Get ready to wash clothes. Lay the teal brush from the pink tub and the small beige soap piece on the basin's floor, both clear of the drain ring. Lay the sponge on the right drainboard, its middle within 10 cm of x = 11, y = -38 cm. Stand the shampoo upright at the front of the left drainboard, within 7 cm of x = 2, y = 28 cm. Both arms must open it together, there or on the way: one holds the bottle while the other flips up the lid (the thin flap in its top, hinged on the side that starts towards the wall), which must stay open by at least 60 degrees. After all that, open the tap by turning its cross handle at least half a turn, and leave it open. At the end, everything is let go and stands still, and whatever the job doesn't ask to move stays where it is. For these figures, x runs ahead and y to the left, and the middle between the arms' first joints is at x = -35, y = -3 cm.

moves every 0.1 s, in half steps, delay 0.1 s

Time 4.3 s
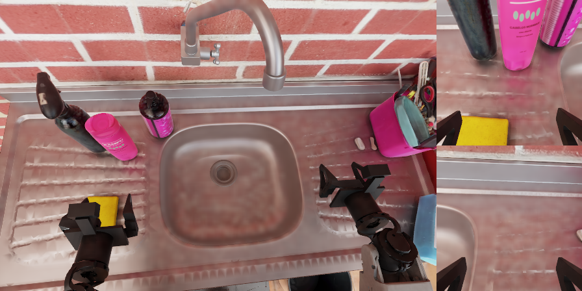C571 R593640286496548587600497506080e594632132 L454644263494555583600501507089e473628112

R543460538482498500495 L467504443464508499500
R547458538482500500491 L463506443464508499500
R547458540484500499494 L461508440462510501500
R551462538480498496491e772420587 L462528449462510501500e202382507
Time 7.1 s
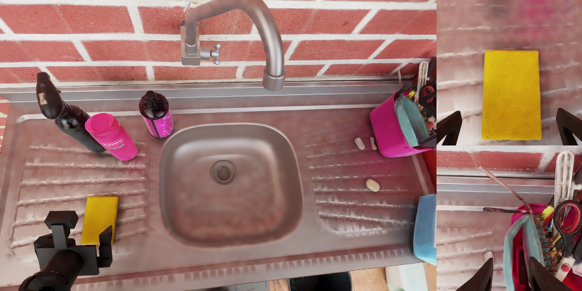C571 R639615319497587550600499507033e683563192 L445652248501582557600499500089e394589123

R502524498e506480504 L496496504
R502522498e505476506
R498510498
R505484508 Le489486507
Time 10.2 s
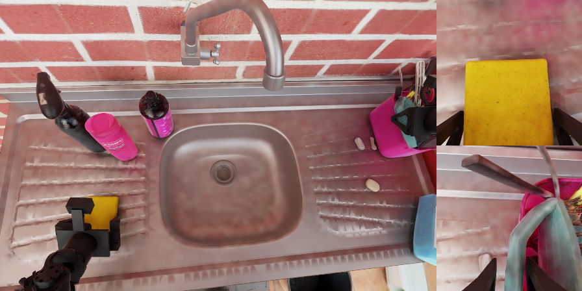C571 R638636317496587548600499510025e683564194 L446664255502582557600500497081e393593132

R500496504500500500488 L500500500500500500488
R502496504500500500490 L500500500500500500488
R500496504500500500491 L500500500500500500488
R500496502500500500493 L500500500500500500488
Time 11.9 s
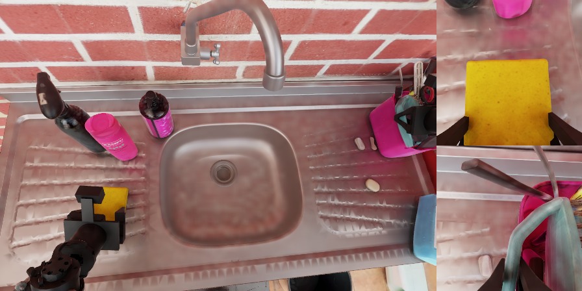C571 R638636318496587549600500509012e683564194 L455654259503582557600501494063e396598137

L577492521500512498500
L570484530504510498500
L574486526504510498500
L577494519502510498500e524532548
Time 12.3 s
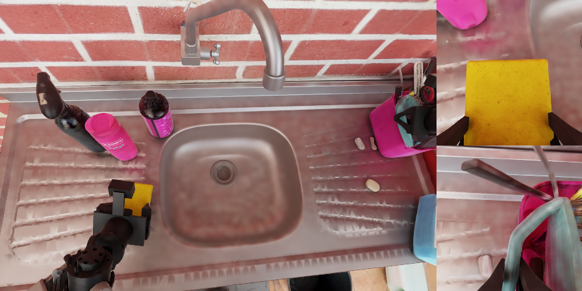C571 R638636318496587549600500509012e683564194 L469653262508583556599500486063e400605145

L577494519502510498500e520526554
L572488526502510498500
L564486531504508500500
L576492525502510498500
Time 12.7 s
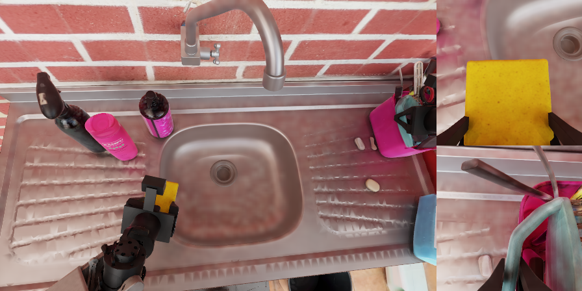C571 R638636318496587549600500509012e683564194 L483653265512582555598500479063e405611153

L581498517500512498500e529524557
L575496518500510500500e523518562
L572488526502510500500
L565484534504510500500
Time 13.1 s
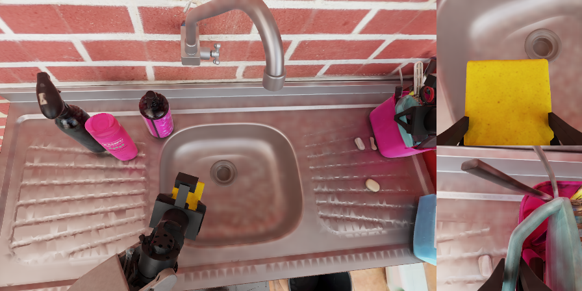C571 R638636318496587549600500509012e683564194 L498654266517583553596500471063e411617162

L578490525502512498500
L581498515500512498500e533514561
L577496519500510498500e528508567
L574490524502510498500
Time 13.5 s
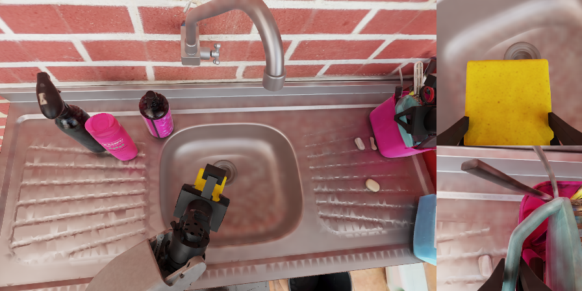C571 R638636318496587549600500509012e683564194 L513654269521583552593499463063e419621172

L563486535504508500500
L578490523502510498500e539508564
L583496513500512498500e534502567
L579492521502512500500
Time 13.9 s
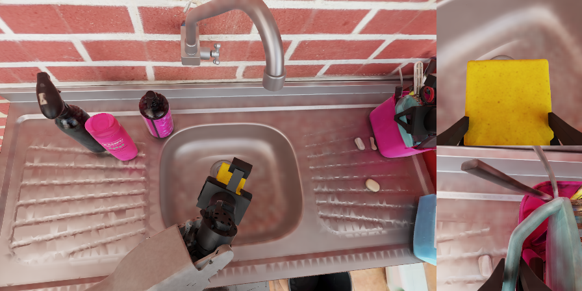C571 R638636318496587549600500509012e683564194 L526654272525583550590499457063e426623183

L569486534504508500500
L576490525502510498500e540496568
L581496513500512498500e534490571
L579494519500512500500
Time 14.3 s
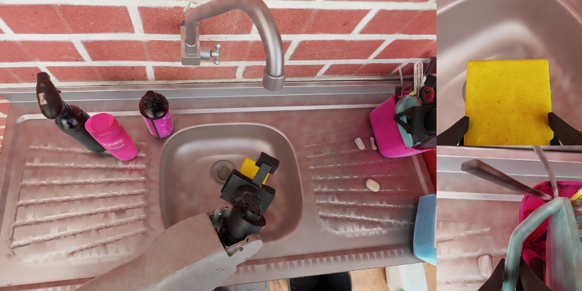C571 R638636318496587549600500509012e683564194 L540654275528583549587500450063e433624194

L570486532502510500500
L578486525502510498500e542486568
L581494513500512498500e538478571
L577494519502512500500
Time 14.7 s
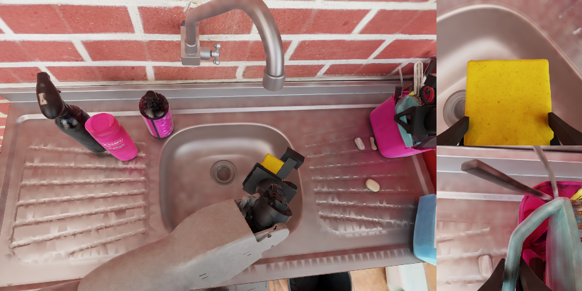C571 R638636318496587549600500509012e683564194 L554654279532583546583500444063e441622205

L574486530504510498500
L578488525502510498500e549476564
L581496513500512500500e546468570
L579492517500512500500
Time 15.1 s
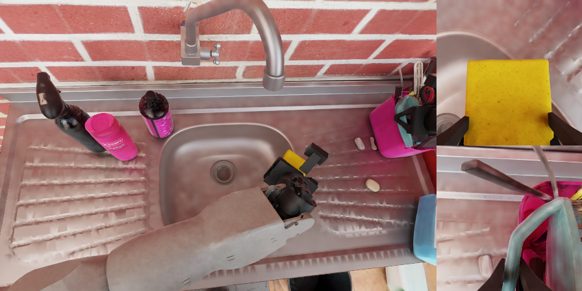C571 R638636318496587549600500509012e683564194 L568655282535583544578500438063e449618216

L576482529502510498500
L578488523502510498500e553466559
L579500515502510500500e553460561
L579504517502510500500
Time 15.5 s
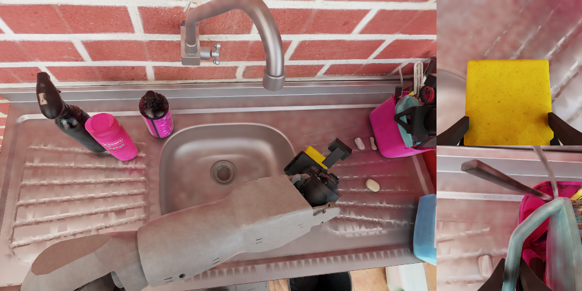C571 R638636318496587549600500509012e683564194 L582655285538583542574500432063e458613226

L548492520
L541502514502504498500
L540518505e527472532
L535530509e531468535
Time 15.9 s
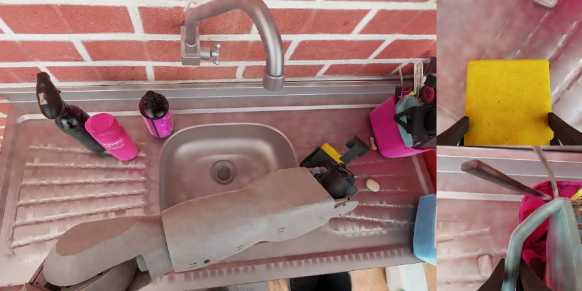C571 R638636318496587549600500509012e683564194 L591656288540582541571500430063e466609233

L526508506
L523492516
L519504508
L518516502e517486513
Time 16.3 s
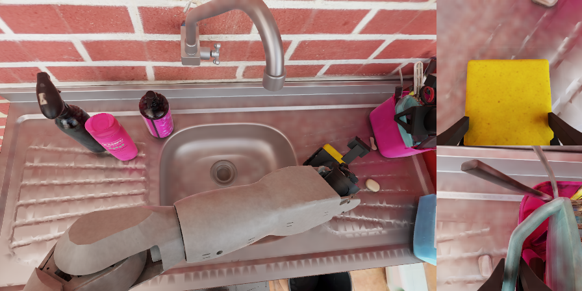C571 R638636318496587549600500509012e683564194 L595659290540582541571500430063e470605237

L516516497e515486513
L514510499
L515500509
L516504505
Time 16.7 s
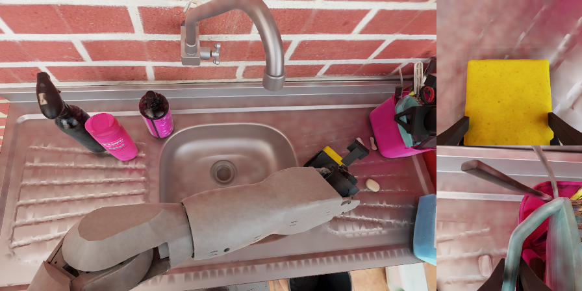C571 R638636318496587549600500509012e683564194 L597663289540582541571500429063e472604238

L514508501
L510504499500502500528
L506502497498502500528
L504502496498500500519
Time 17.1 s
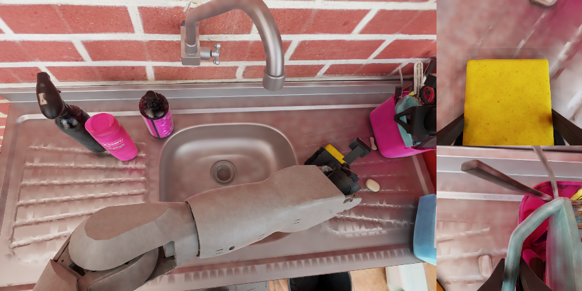C571 R638636318496587549600500509012e683564194 L600664290541582541571500429079e474604238

hold
hold
hold
hold
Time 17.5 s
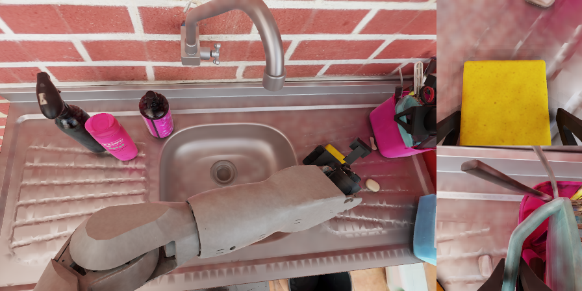C571 R638636318496587549600500509012e683563195 L600664290541582540571500429089e474604238

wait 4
R500456504 L489460489
R497414508 L478418480
R497394514 L474418474502502496500
R504394520 L465444485506500497500
R505416512 L459470486e453482510
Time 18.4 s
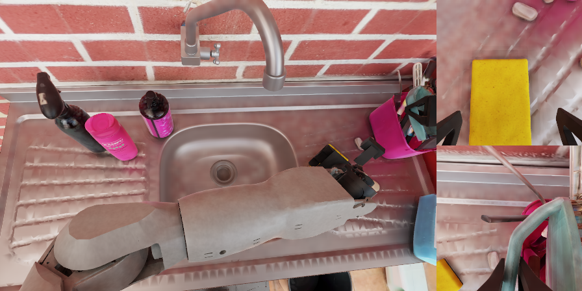C571 R636622319495587548600501509012e684560195 L597651286542581541570499429089e469603239

R490430501500498500500 L449484482504496498495e443486505
R474430496500496500500 L443484481506496497495
R476442498 L453482492506494497500
R462470493504492498500e502484504 L445490487506494497500
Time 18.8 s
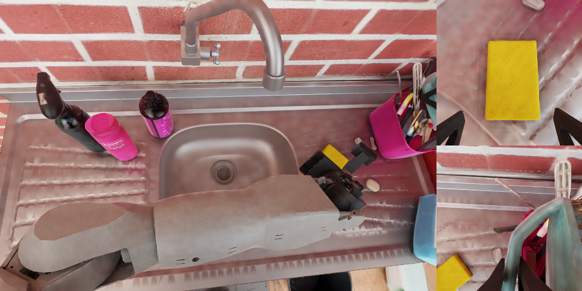C571 R634610319494588548599501511012e684556196 L588648282541580544572501431084e459601239

R447498481502490498500e502490504 L438490479508494497500
R436512474500488500500 L430488468508496495494
R434508478502488500500 L422494471506494497494
R436518478502488500500 L422494473506492497491
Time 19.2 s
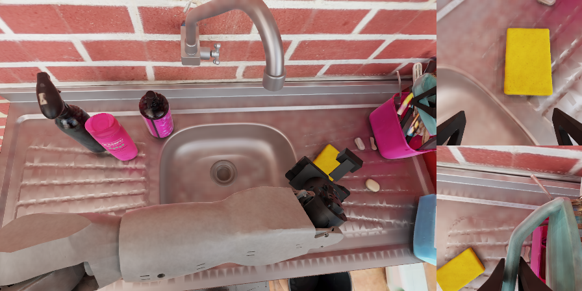C571 R624609315492588547598500517012e684555197 L577645279542576549575502433080e448602235

R434526474502488500500 L426490474508492495495e426518446
R432530472500488500500 L428490470508494495493e429522438
R432532470500490500500 L425496465506494495500
R432530472500490500500e491516513 L425498465506494497494
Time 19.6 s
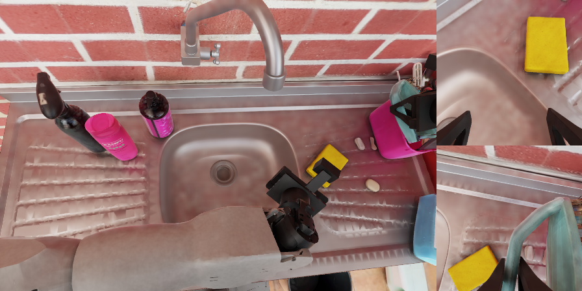C571 R612613311488587548597499525012e683559198 L564643274542572556578503437070e434604226

R432528472500488500500e491514515 L424490471506494497500
R434520476502488500500 L426486474508494495494e432508430
R433506486506488501500 L426486474508492495500e435512420
R433516480504488500500 L423496463506492495494
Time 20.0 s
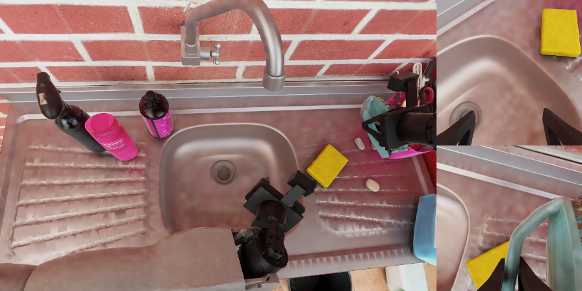C571 R599620305485588546595500532012e681563201 L551639271542566562580505441063e421603216

R432528472500488500500 L424504455502494496500
R430530470500488502500 L424494467506494497494e434492424
R432528472500488502500e484520523 L426484478508494497500e439492419
R434528472500490500500e484518525 L426488470508492495494
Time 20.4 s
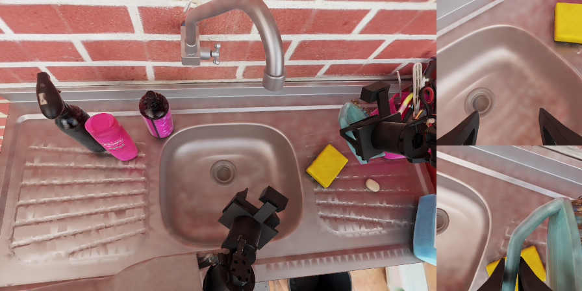C571 R587625300481587545592500540012e678569204 L537638265541562567583505445055e409603203

R434520476502490500500 L425502456504494496500
R429504486506490503500 L425494464506494497494
R429516480502488500500 L426486472506494497500e443468419
R430528472500488500500 L426486474508494497494e445468415
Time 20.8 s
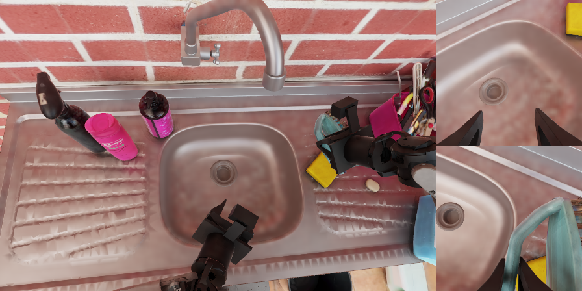C571 R575630295478587544589499546012e674574208 L524637259540558571585505448048e398598190

R428528470500488502500e475520532 L425492464506494495500e445460413
R432524470500488502500e477512534 L424500451502494496494
R432518476502488500500 L423496463506492499500
R435508490506490501500 L426484474510494497493
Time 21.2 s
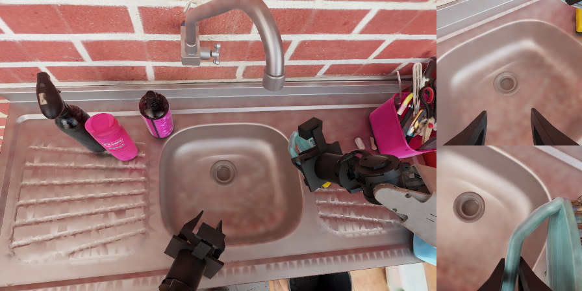C571 R562638287475588539585500553012e669579212 L510635253538553575588504452040e388590175

R427516482504488502500 L428486472508494495500
R428526470498488502500e467520535 L426490468506494497494e458430432
R430528470498488500500e467516537 L427490466506494499500e463428435
R433518480502488500500 L427490464506494497494
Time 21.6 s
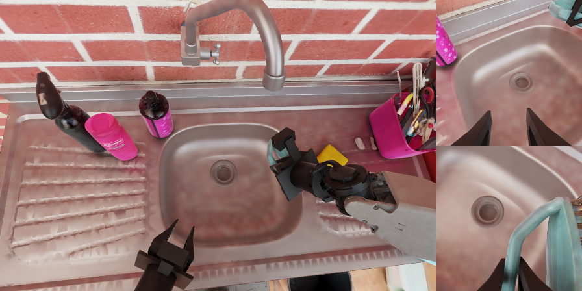C571 R549643282471588537580501560012e663585218 L497631250536546581590505457032e380577165

R432508492506490503500 L425492462504494496500
R433520480502490502500 L425490465506494497494
R432530470500490500500e459516537 L428486468508496497500
R432528472500488500500e456512540 L430488468506496499494
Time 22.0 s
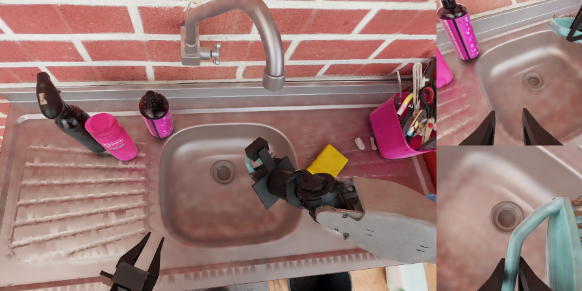C571 R536647279468587537576500565012e656589223 L483629244534541585592503461025e374562156

R432518478502488500500 L428488468506494499500
R430508492506490503500 L430484470508494497494
R431520480502490500500 L430486468506494497500
R432532470498488500500e451512536 L428488468506494499494
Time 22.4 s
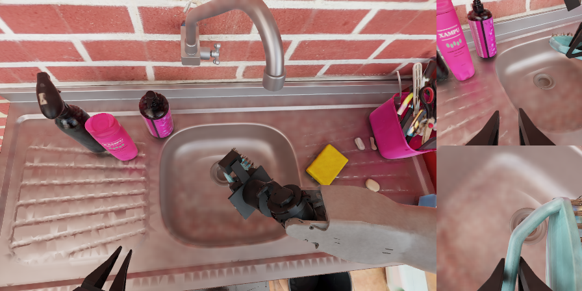C571 R524651274466587535571499571012e647593229 L470626239532535588594502465017e371547150

R432534472500488500500e451508538 L428488470508496499500
R437532483502490502500 L428490470508496497495
R438528493504494502500 L428490470506494497500
R449546486502494502500 L428488470506494499500
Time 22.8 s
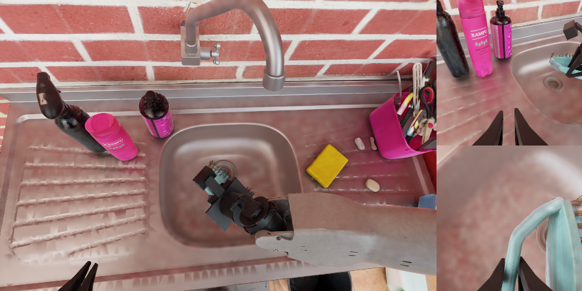C571 R512659269464588532565499576012e638597234 L456624233529529591595501469010e371533147

R454560476 L430486470508496499500
R466564479 L434488472506496499495
R477556484 L444490475504496498495e504452500
R483544491 L458490480504496498500e504464502
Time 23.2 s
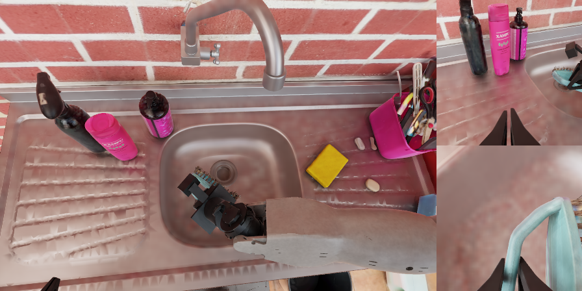C571 R505670266463587532564499577012e631602235 L443622228526524593596500473002e372523144

R490524495 L477496486
R490518497 L493500491
R490520499
R488520497 L502496500
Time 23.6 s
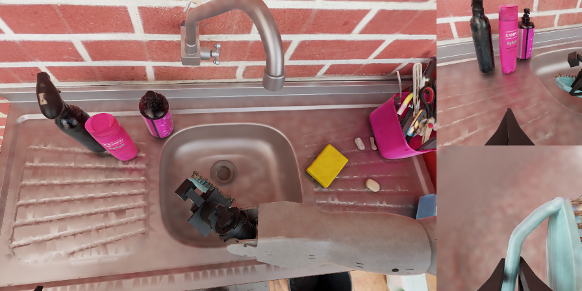C571 R503675265463587532564499577012e628604234 L439622226525524594597500474000e372519144

R492518495e489518485 L502496500
R495518492e493520483 L502496500
R495520490 L502496500e501502486
R493518491 Le501504484
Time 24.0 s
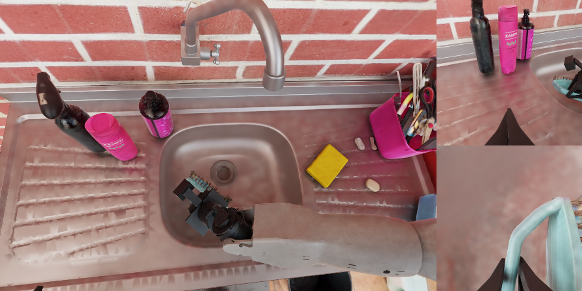C571 R502678265462587532564499577012e627607232 L439621226525523594597500474000e372519144

R492514497 L500496504
R494508499500498500521 L499494508
R498504500500498500521
R498500500500500500515 L501506492
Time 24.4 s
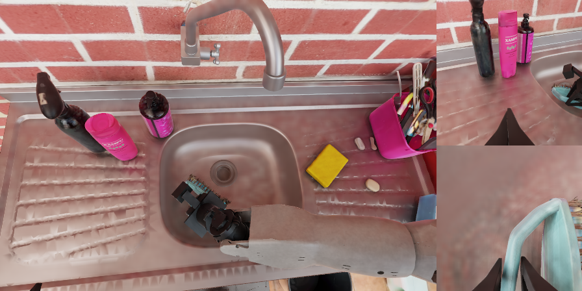C571 R501681264463587531564500577024e626608232 L439620227525522594597500474000e372519143

L500504496
hold
hold
hold
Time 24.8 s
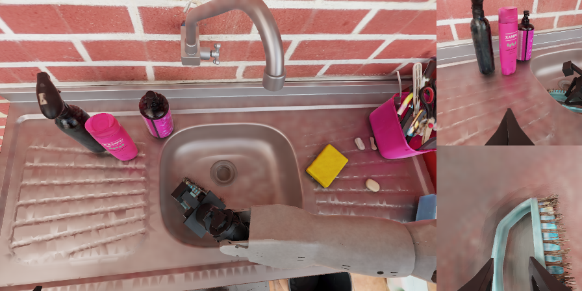C571 R501681264462587531563500577032e626608232 L439621226525523594597500474000e372519143

hold
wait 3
R502470500 L507500517500496500510
R500440500 L515502533498490500510
R498422500 L522500544498488498508
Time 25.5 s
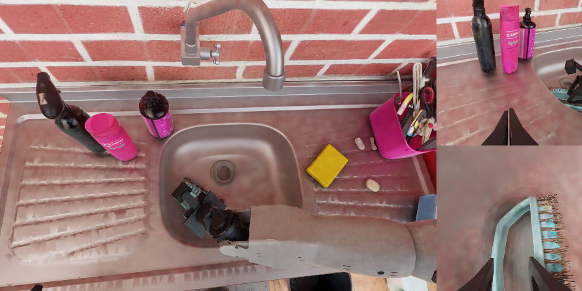C571 R501679263463588531564500577032e626607232 L438622227523525594597501476005e372520143

R515422509 L532496551498488496510
R534428507 L530498553498486498510
R534452503 L525498542498488498506
R548470506500498498500 L530498545498488498511
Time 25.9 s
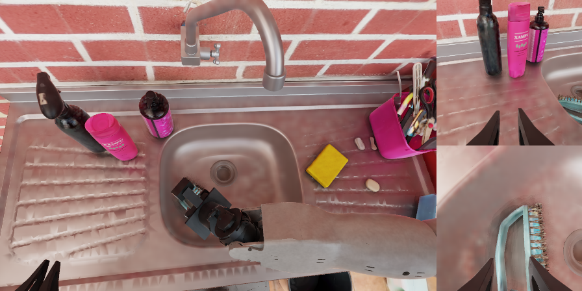C571 R503664263462587531563500577032e631603233 L442622237514527595599500486018e371530145

R564480507e560452503 L529500555496484498510
R580484507e575444496 L537498565498482498516
R589488516502500500500 L544496568498484496511
R585488515 L543500566498484496516
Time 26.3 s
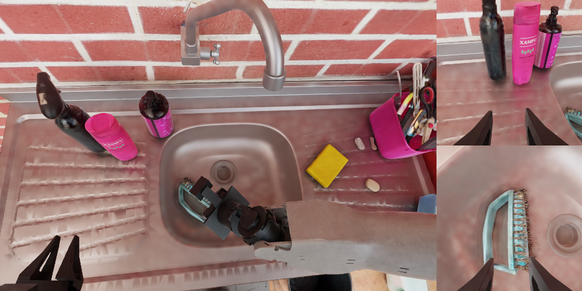C571 R514660264462587530562500579032e641596233 L447623247502530595600500498034e371542150

R584490509 L539498566498482498510
R582494503500498498500 L539498566498482498515
R582492505 L533500565496484496511
R553492509 L523508542496486498507e549638448
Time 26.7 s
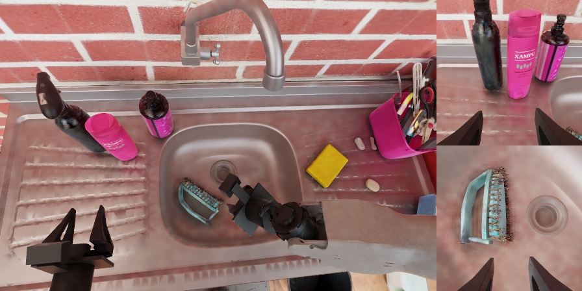C571 R529659265461587530561500579032e653588228 L454621259493530595600499507052e373558157

R553492509502500500505 L524524548490478499511e587706417
R560492503500498502505 L532522569488470499510e639774397
R576490502 L535520587488464497515e694828388
R591492512502500498500 L530522601486456497510e753864383
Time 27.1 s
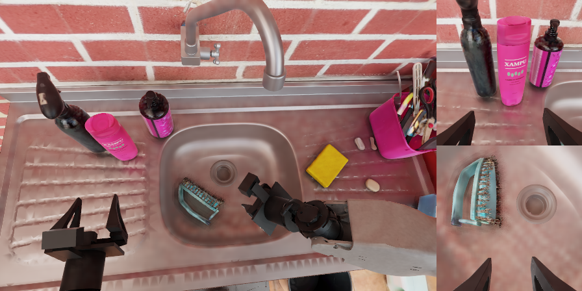C571 R539657265460587529560501580036e662581223 L459621264493530595600499507066e377569156

R585492511 L521526608482448498516e809882388
R582490505e551462444 L512528619480440498511e862886400
R582490505e547464442 L495526606482440498507e858854398
R584494503500500498500 L478526592480442498500e852822393
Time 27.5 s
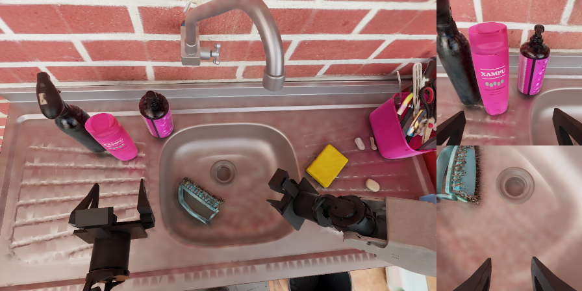C571 R554655269460586531559499581036e672572214 L467620271492529595600499509083e386588154

R585502493 L465530577480444498500e844790391
R582494501498498500500 L457534563478446498500e835760388
R582490505500498500505 L448538550478450498500e825732389
R584488509502500498505 L443542537478454498500e812704390
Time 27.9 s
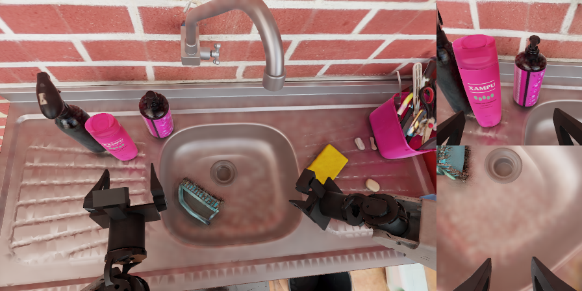C571 R569655267459587528557500582037e679565205 L471619277487528595599498514083e399605151

R584490509 L439544527476456498500e798678393
R584492505500500500500 L438546517478460498500e782654397
R584492507 L439548509478464498500e765632404
R586492507 L442548501478468498500e746610411
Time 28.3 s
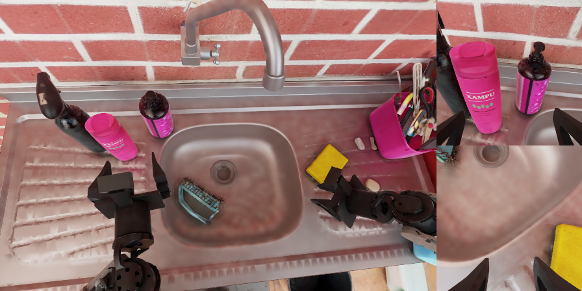C571 R583653269459587528556500583040e684556196 L471618281481529594598499520083e416619146

R586492507502500498500 L446548495480472498500e728590417
R584492505 L453546492482476496500e707574427
R584492505500498498505 L459542488484480497500e684558435
R582490505500498500504 L469538487486484497500e659544447
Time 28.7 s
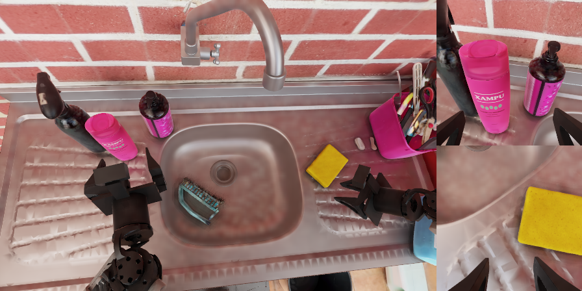C571 R598651270459587528556500583041e687549188 L468620283474532591596500527083e435628139

R582490507 L477532486490488497500e630530457
R584490507 L485524489492492497500e601520468
R584490507 L495516492494496497500e568512480
R580490505500498498500 L500508496
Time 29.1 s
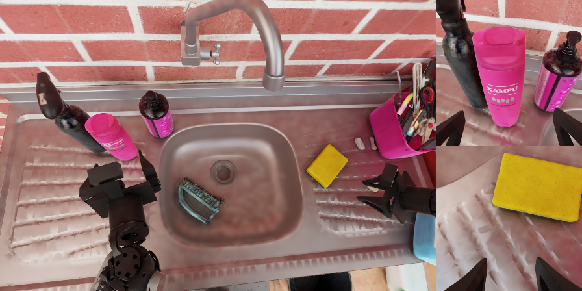C571 R613650270458587527555500584044e689544182 L464623282470537588595500532083e453633134

R552492504 L498504498
R546492506 L494500497
R542492506 L494500497e527504492
R540492503 L496500500e531504493
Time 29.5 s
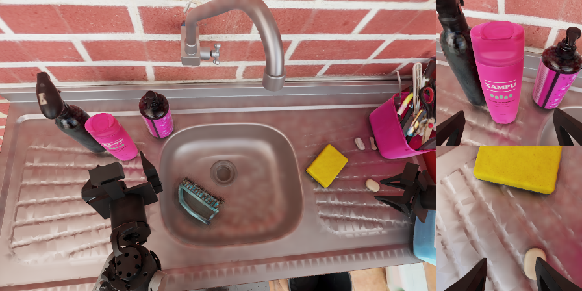C571 R624649271458587526554500584044e690540178 L465623282470537588595500532083e457634133

R540494505 L498504498
R528500502 L506504499
R520506502
R516508501
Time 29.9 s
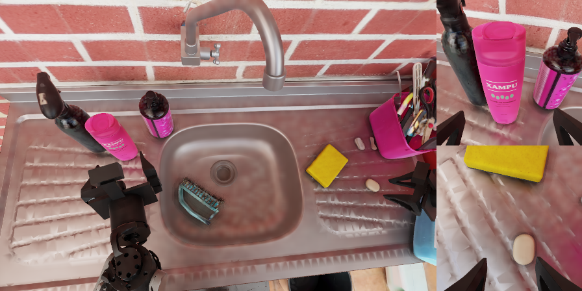C571 R630649272459587527554499584044e690539176 L465624281470538588595500532083e460634132

R514508499 Le520502496
R512508499 Le522502496
R512510497
R514512495 L504502500
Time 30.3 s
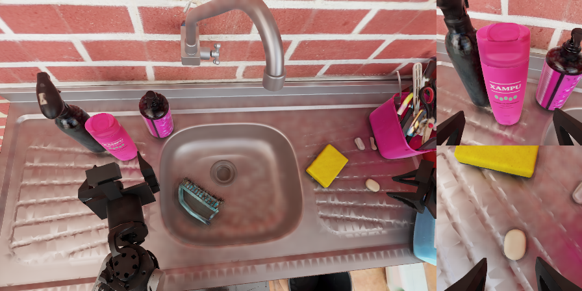C571 R633650273459587528554498584044e690539176 L464623281469537588594500533083e461634132

R506508495
R500504496
R498502496
R496502496
